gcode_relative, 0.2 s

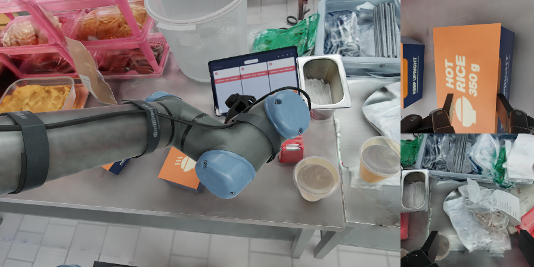R 367 -376 421, 49 -2 -87, -1 -100 2, 87. L 346 130 76, 15 63 -76, -18 -74 -65, 50. Camera 44 -42 689, 49 25 -84, 13 -97 -21

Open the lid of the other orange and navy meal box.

T2 G91 G1 X0.6 Y3.6 Z2.5 A0.0 B0.0 C0.0 S50.0
